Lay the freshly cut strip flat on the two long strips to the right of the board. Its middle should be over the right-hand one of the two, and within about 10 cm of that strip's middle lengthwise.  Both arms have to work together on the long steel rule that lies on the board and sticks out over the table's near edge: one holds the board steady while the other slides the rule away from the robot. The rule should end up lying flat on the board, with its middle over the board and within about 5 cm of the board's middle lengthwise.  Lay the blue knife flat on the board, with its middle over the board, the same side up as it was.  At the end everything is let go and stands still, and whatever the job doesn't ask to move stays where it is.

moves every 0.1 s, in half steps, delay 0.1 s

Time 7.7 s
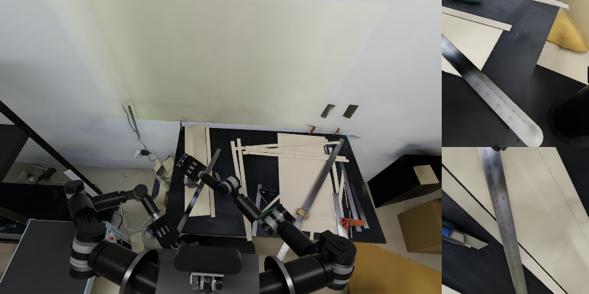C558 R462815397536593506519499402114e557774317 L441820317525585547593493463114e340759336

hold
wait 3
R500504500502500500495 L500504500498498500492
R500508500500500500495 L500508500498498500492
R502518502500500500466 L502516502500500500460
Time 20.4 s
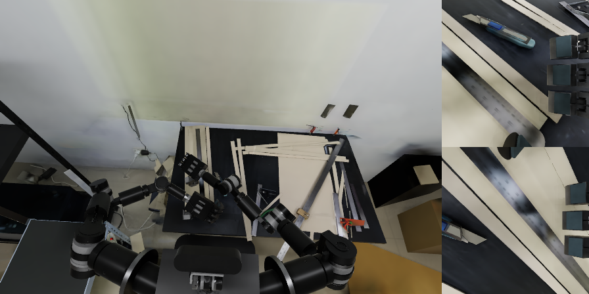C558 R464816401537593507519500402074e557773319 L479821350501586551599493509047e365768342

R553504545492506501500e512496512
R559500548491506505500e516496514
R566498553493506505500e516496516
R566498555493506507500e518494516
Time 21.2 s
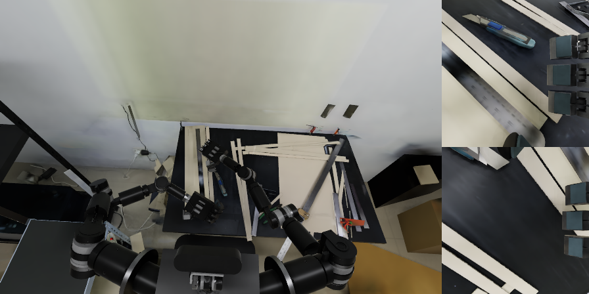C558 R491817423531595496512492401074e564771324 L479821350501586551599493509047e365768342

R555490545502506512500e518498512
R548490538501506510500e516496510
R536492527503504508500e511498507
R520496515e507498503
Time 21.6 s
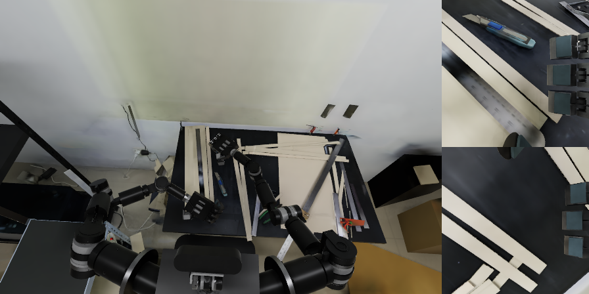C558 R504814434524597498508496400074e567770327 L479821350501586551599493509047e365768342

R505498505e502498502
hold
hold
hold
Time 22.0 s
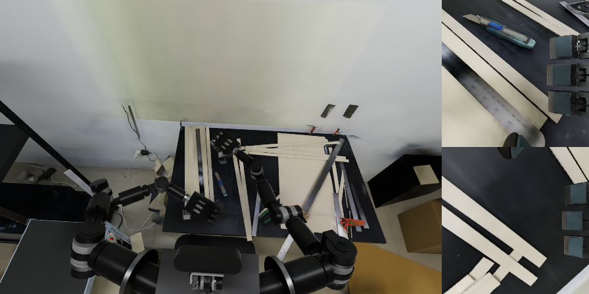C558 R505814434523597498508496400074e568770328 L479821350501586551599493509047e366769342

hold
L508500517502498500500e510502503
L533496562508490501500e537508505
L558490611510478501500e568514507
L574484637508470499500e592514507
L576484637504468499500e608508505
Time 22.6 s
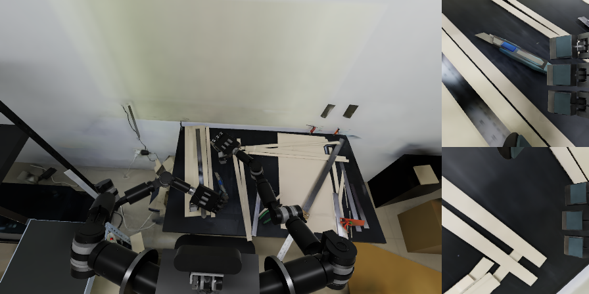C558 R505814434523597498508496400074e568770328 L487820367494583555598493520047e375770343

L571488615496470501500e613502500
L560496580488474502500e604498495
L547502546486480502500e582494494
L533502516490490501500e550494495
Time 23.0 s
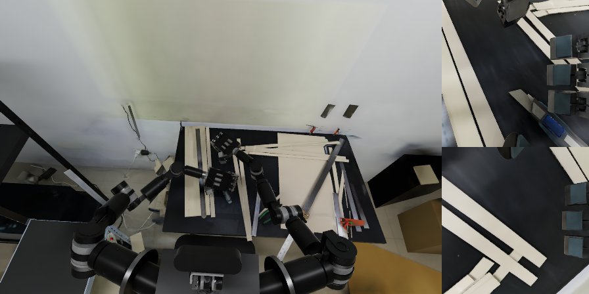C558 R505814434523597498508496400074e568770328 L500819389482585549591496541047e396771343

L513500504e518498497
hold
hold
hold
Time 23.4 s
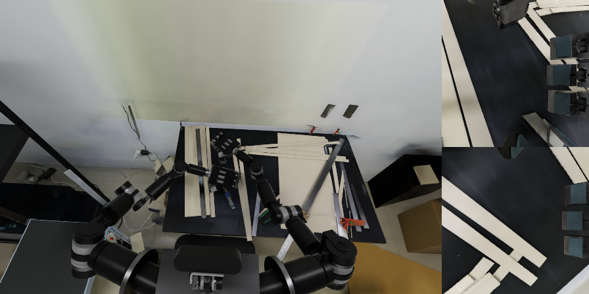C558 R505814434523597498508496400074e568770328 L503819390480587546590498544047e401770343

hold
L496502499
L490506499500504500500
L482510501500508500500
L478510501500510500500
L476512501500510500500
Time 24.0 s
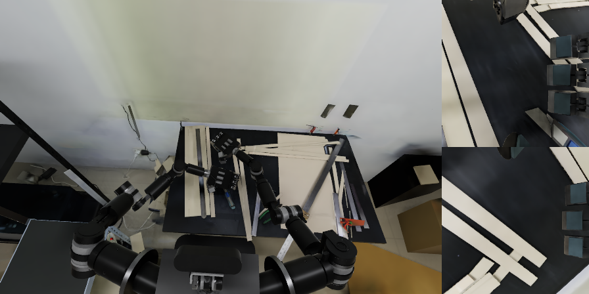C558 R505814434523597498508496400074e568770328 L500821390482587546592498539047e401769344

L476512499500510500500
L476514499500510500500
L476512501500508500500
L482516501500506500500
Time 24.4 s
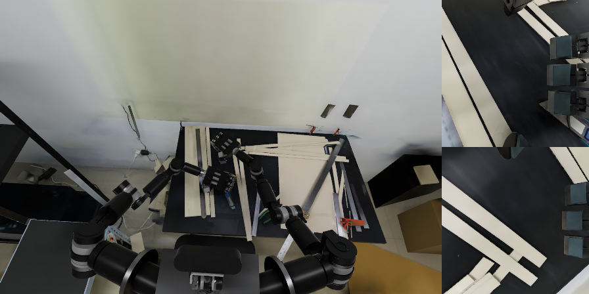C558 R505814434523597498508496400074e568770328 L496823390485587548594498533047e400769345

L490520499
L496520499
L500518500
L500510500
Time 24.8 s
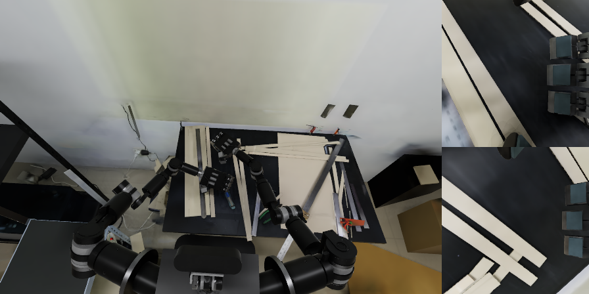C558 R505814434523597498508496400074e568770328 L493827391486586549595498532047e400768345

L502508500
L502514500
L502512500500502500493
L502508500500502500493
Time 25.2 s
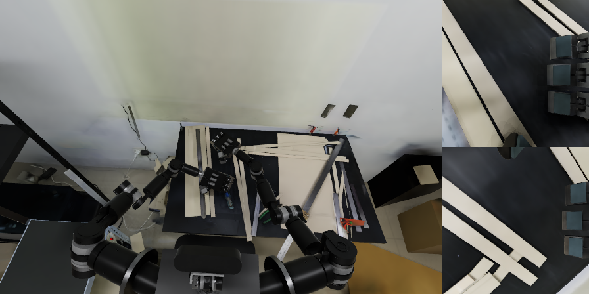C558 R505814434523597498508496400074e568770328 L493829391486586548595498532042e401768345

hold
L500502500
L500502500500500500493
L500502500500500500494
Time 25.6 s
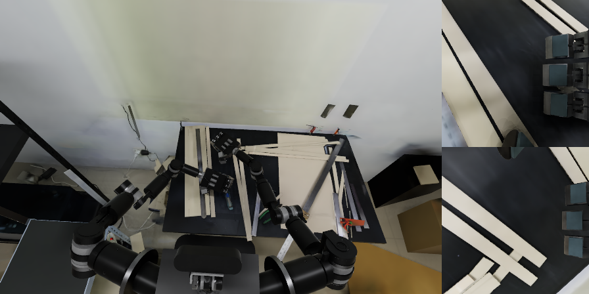C558 R505814434523597498508496400074e568770328 L493830390487587548595498530035e402768345

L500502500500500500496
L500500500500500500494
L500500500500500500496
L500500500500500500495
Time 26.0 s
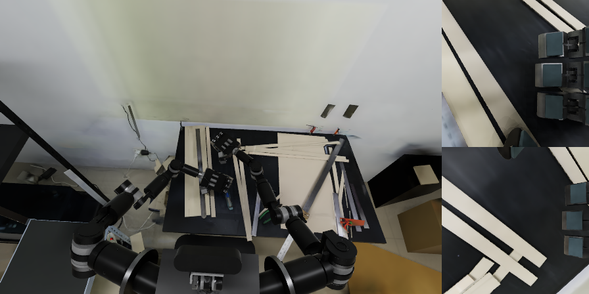C558 R505814434523597498508496400074e568770328 L493831390487587548595498530022e402768345

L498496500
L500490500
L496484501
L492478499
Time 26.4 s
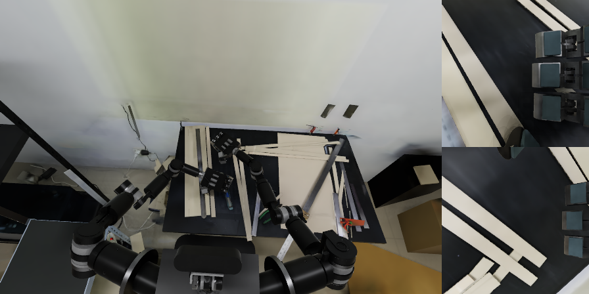C558 R505814434523597498508496400074e568770328 L494829390487587548595497530021e402768345

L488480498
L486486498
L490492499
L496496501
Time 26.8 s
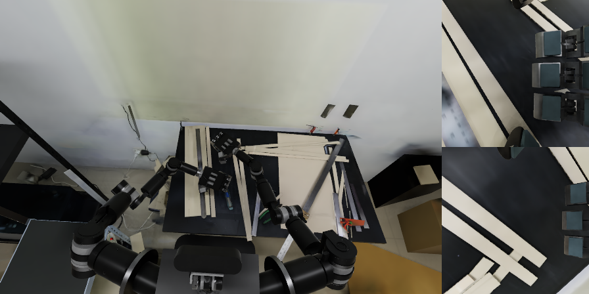C558 R505814434523597498508496400074e568770328 L491825390487586549595497530021e398769345

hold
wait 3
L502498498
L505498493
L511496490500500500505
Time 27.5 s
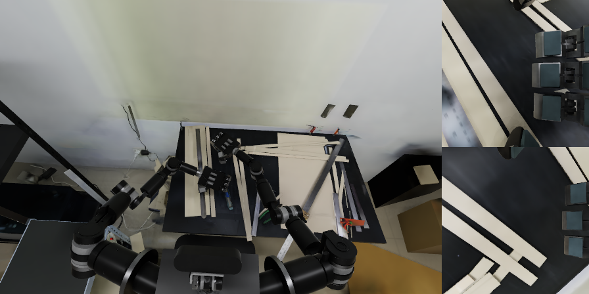C558 R505814434523597498508496400074e568770328 L491824390487586549595497530021e397769345

L516494488500500500505
L518492483500500500507
L520492483500500500508
L520492483
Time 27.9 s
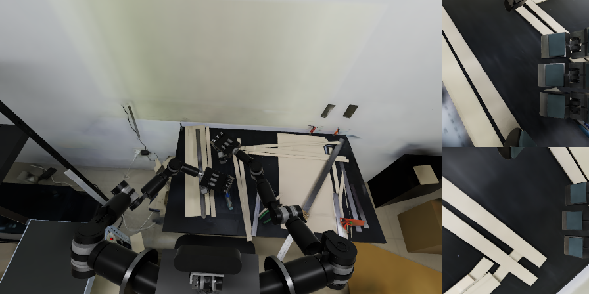C558 R505814434523597498508496400074e568770328 L494823387487587548595497531032e397770344

L520492483
L520496483500502500508
L520500483500502500508
L522500481500502500500
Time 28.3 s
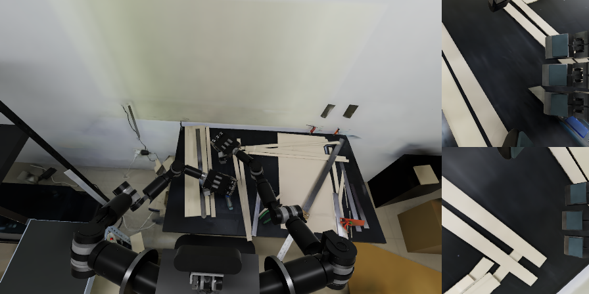C558 R505814434523597498508496400074e568770328 L498821384487587548595497530039e399771343

L522500481
L522500483500504500500
L520500483
L520498483
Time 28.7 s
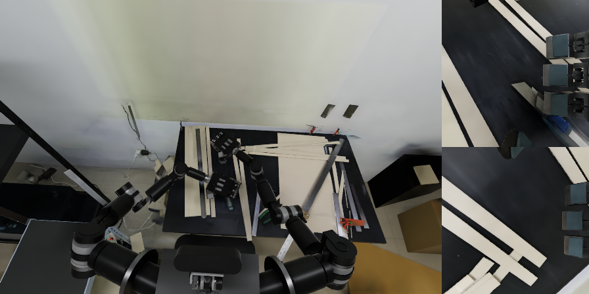C558 R505814434523597498508496400074e568770328 L503822379488587548596498529039e401771342

L511500490
L509500493500502500507
L513502490500502500507
L514500488
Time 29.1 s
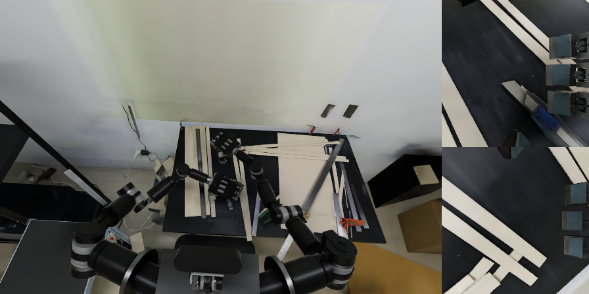C558 R505814434523597498508496400074e568770328 L506821377489587548596497527045e403771341

L512500488500502500500
L513500490
L511500490
L509500493500502502500
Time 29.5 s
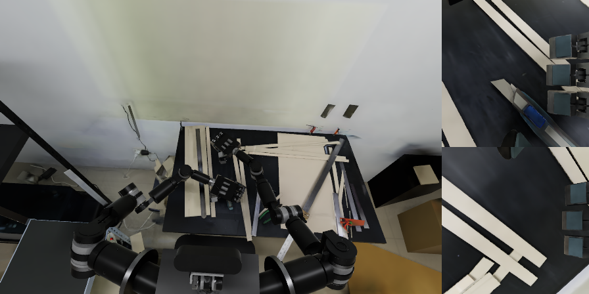C558 R505814434523597498508496400074e568770328 L509821375489587549596497526045e405771341

L507500493
L507502491
L507500495
L507500495
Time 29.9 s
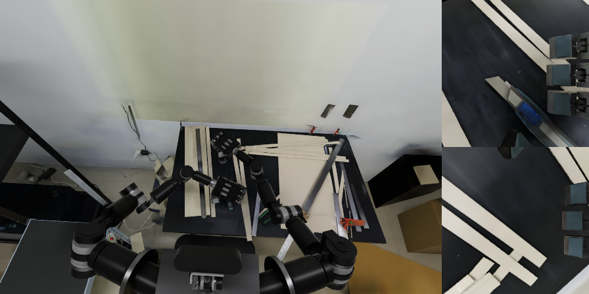C558 R505814434523597498508496400074e568770328 L510822373489587549597498526045e406771340

L505500495
L503500495
L503502495500502500500
L504500497
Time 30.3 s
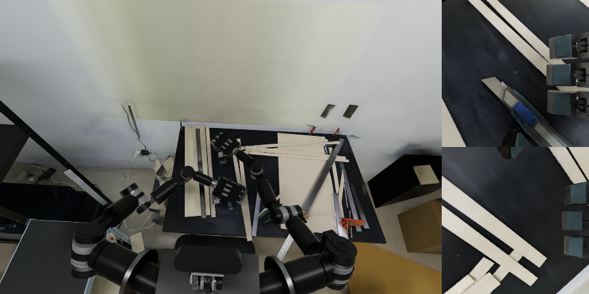C558 R505814434523597498508496400074e568770328 L511822372489587549597498526045e407771340

L504500497
L504500497
L504500497
L504500497
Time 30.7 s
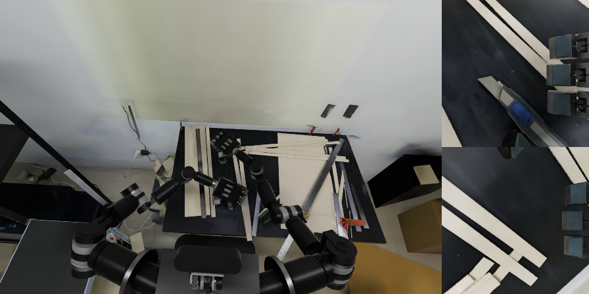C558 R505814434523597498508496400074e568770328 L512822371489587549597498525045e408771340

L504500497
L504500497
L504500497
L503500495
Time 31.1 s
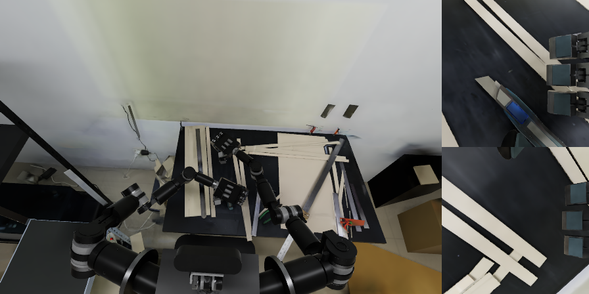C558 R505814434523597498508496400074e568770328 L513822371489587549597498525045e408771340

hold
L502500500
L502500500
hold
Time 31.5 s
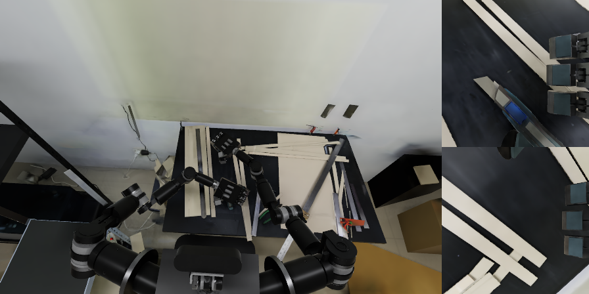C558 R505814434523597498508496400074e568770328 L513821371489587549597498525045e409771340

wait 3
L500506498
L502510498500502500500
L502518498
L502524498
L500524498
